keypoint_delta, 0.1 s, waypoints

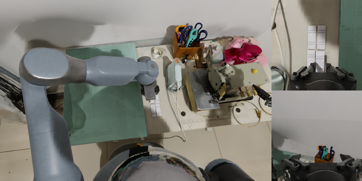R 443 510 234, -47 26 84, 88 2 48, 103. L 89 862 280, 16 99 -2, -98 16 -12, 23. Camera 893, 0 94 35, 100 0 0

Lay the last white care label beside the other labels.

L500515501503499502495501501
